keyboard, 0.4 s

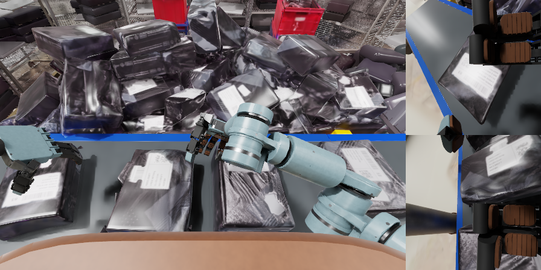R -9 485 334, -49 50 -71, -27 -87 -42, 143, tips -79 -43 124, -124 -202 94, -99 -215 89, -14 -82 62, 5 -92 53. L -479 493 286, -61 72 -32, 10 48 87, 145, tips -81 47 121, -117 208 89, -92 222 82, -12 83 62, 8 92 53. Base. Head 0 49. Camera 723, 0 75 66, 100 0 0

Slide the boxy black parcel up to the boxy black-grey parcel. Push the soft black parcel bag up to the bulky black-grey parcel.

R> z2 L> a64 r12 w33 q25 l3
